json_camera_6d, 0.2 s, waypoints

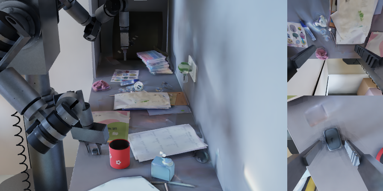R -208 234 1459, 8 77 63, 95 12 -27, 44. L -105 -224 1944, 0 92 40, 5 40 -92, 78. Camera 818, 0 -92 -40
{"right": {"position": [-0.208, 0.234, 1.459], "rotation": [0.285, -0.624, 0.728, 0.955, 0.119, -0.272], "gripper": 0.044}, "left": {"position": [-0.105, -0.224, 1.944], "rotation": [0.999, -0.022, 0.045, 0.050, 0.398, -0.916], "gripper": 0.078}}

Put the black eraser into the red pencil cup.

{"right": {"position": [-0.209, 0.237, 1.461], "rotation": [0.288, -0.626, 0.724, 0.954, 0.122, -0.274], "gripper": 0.044}, "left": {"position": [-0.105, -0.224, 1.944], "rotation": [0.999, -0.023, 0.045, 0.050, 0.399, -0.916], "gripper": 0.078}}
